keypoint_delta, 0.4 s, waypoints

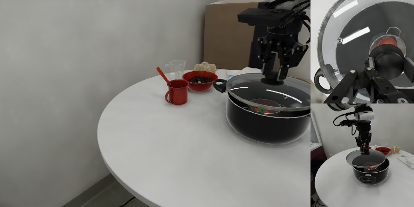R 318 227 537, -1 100 -1, -32 1 95, 46. Camera 418, -3 49 87, 100 7 0

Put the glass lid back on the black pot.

R516503523488500542515499464
